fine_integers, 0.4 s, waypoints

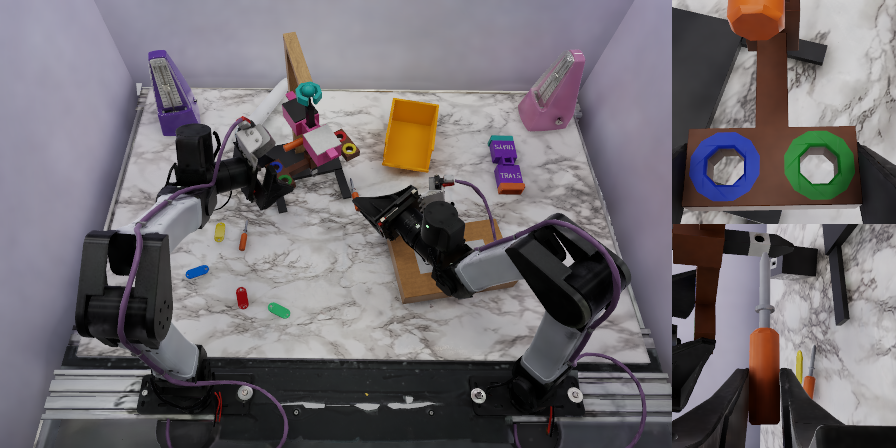R 345 -3 120, 80 59 -14, 4 -27 -96, 13. L 394 162 146, 51 -81 -30, -85 -53 -1, 70. Camera -175 60 936, 50 -1 -87, 0 -100 1
34484,-344,12003,-16818,6060,-8678,1255,39434,16165,14586,18829,-10513,13878,6998

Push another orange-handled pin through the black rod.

34484,-343,12002,-16795,6129,-8739,0,38844,16216,16956,18738,-10543,13946,5790
